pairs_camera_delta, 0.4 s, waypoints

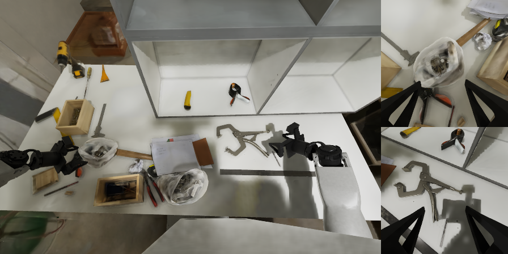R 415 63 740, -35 -20 91, 87 -44 24, 85. L -494 128 698, 40 6 91, 65 68 -33, 90. Base. Head 0 62. Camera 797, 0 -47 -88

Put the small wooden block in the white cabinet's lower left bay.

R: position x=+1 y=+0 z=+0 rotation rx=+0.1 ry=+0.1 rz=+0.0 grip=+1 | L: position x=-100 y=+34 z=-15 rotation rx=+0.3 ry=+1.5 rz=+5.3 grip=+1 | base forward=+0 left=+0 turn_left=+0.0
